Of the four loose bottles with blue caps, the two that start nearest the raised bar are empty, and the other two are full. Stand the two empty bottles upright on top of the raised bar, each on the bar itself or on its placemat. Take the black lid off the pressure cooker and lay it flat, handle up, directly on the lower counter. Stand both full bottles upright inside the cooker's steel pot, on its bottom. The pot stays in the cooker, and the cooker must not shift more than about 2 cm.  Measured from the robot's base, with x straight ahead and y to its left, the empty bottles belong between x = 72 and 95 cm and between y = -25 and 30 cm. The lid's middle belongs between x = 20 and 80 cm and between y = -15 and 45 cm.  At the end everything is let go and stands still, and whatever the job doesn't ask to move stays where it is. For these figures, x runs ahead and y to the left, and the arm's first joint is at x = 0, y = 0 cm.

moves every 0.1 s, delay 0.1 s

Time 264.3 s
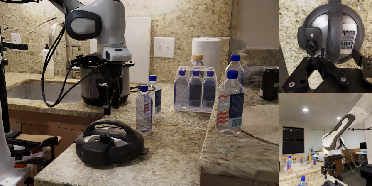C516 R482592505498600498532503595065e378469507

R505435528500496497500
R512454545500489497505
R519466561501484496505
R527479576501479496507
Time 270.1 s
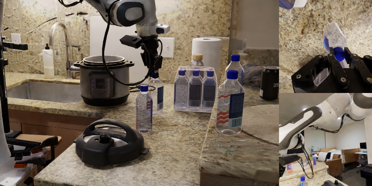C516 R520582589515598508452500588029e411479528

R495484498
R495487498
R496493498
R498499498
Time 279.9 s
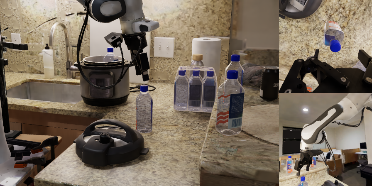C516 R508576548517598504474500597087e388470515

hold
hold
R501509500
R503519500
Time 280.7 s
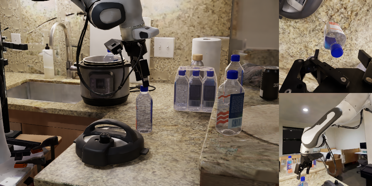C516 R508582548517598505473500596086e391470516

R504506501500500500460
R503501501500500500460
R503500501500500500460
R502501501500500500460
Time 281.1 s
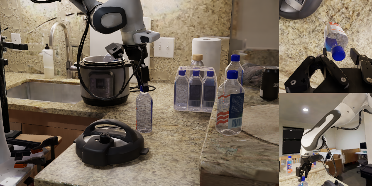C516 R508585548517598505473500596052e393471516

R502501501500500500460
R502501501500500500461
R502501501500500500470
R502501501500500500471
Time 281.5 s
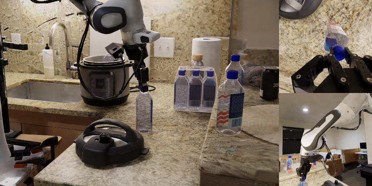C516 R508585548517598505473500596029e393471516

R502493501500500500471
R502486501
R502478501
R502471501
R501472501
R500475500
R498480499
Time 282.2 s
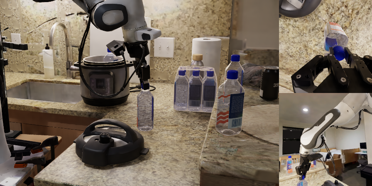C516 R510582548517598505473500596029e393471516

R496482499
R496483499
R496483499
R497484499
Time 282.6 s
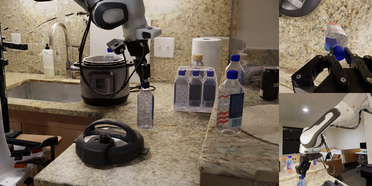C516 R510581548517598505473500596029e392471516

R497489499
R498495499
hold
R500503499
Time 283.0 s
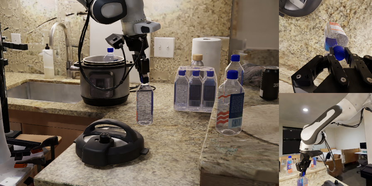C516 R509577548517598505473500596029e390470515

R500504499
R500504499
R500504500
R501503500
R502502500
R502502500
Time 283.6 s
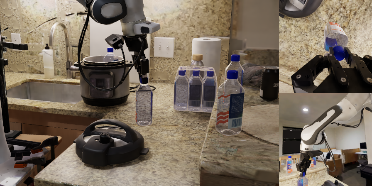C516 R508577548517598505473500596029e390470515

R502501500
R502500501
R502500501
R502499501
R498491507500499500490
R494484513500498500490
R486466526500496500490
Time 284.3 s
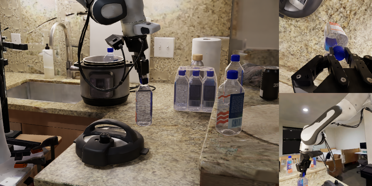C516 R508577548517598505473500596029e390470515

R476451537500494500490
R467436546500493501490
R461428551500492501490
R459425552500492501490
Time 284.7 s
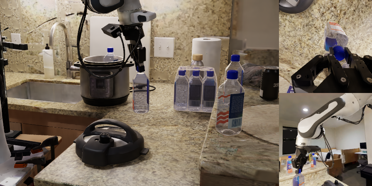C516 R504566559517598506466500594029e384469515

R459426552500492501490
R460429552500492501490
R462431552500492502490
R461435555501491502490
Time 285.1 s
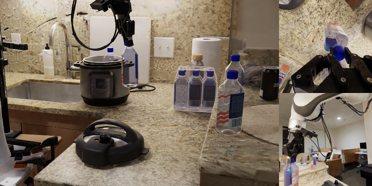C516 R493544575518598507457502590029e375469514

R460439558501491503490
R458449564501491503490
R456457568500491503490
R454471573500491503490
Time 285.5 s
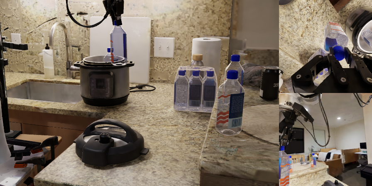C516 R482529591517598509449501586029e373469515

R454482576500492503490
R455491578500492503490
R456496578499492503490
R462504569499492503490
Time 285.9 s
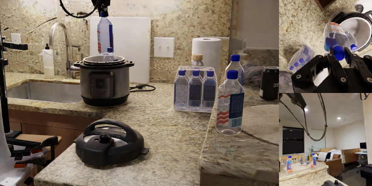C516 R465522616516598512439500579029e375469519

R469511560498493502490
R483526540498496501490
R495537526
R504546514
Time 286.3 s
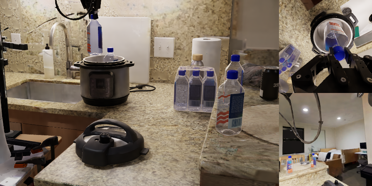C516 R453526633512598512433499574029e380470524

R507553506
R505556501
R503556499
R502555499
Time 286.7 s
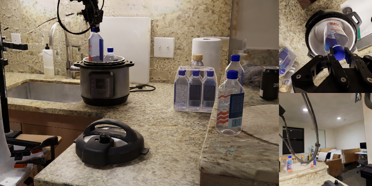C516 R454542636511599512433498574029e383471526

R501554499
R501545498
R501538498
R501528498
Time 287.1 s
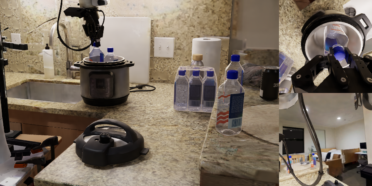C516 R454558636511599512433498574029e385471527

R501522499
R501513499
R501507500
R501502500
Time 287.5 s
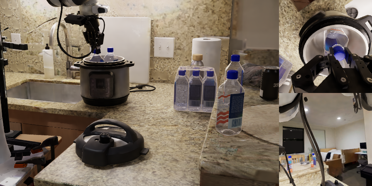C516 R454565636511599512433499574029e386471528

hold
hold
hold
R500500499500501498537
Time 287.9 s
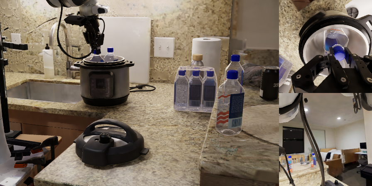C516 R455565636512599512433499574029e386471528

R500500499500501499537
R499492497500500499537
R497485494499500500528
R493471490499500501521
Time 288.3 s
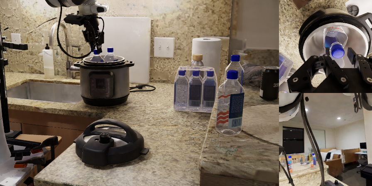C516 R455563637514598513433500575050e385471528

R489459485498500502513
R483453479498500503519
R478452475498499504515
R478464476498498504517
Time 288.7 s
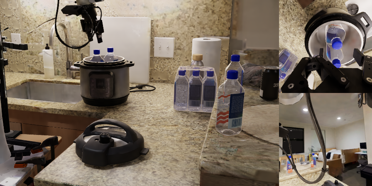C516 R454551634517598513435502576074e380470524

R481475478499498505509
R486490485499498505505
R490500490499497505500
R492507493498497506500
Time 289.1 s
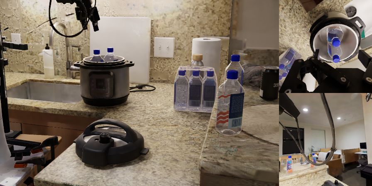C516 R450540630518597513436502576087e373469520

R492510494498497506500
R492510495498497506500
R492509496499497506500
R494508497499497505500
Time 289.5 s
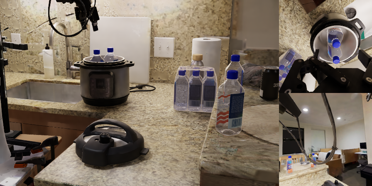C516 R450541629517598512435502576087e373469520

R497505498499498503500
R499503500
hold
hold
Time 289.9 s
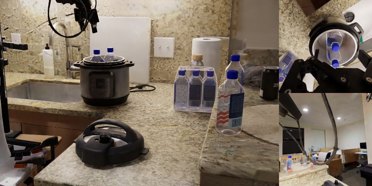C516 R448542628513598511433500575087e373469520

hold
hold
hold
hold
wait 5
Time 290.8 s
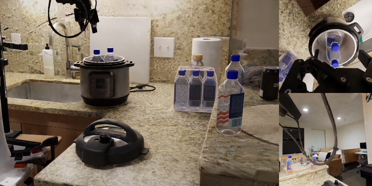C516 R448542628513598511433500574087e373469520

hold
hold
hold
hold
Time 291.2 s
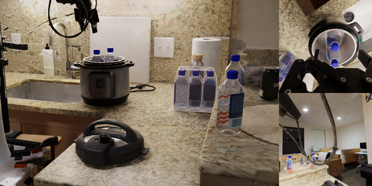C516 R449542628513598512433500574087e374469520

hold
hold
hold
hold
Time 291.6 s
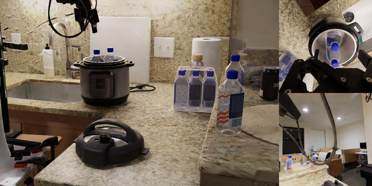C516 R448542628513599511433500574087e374469520

done
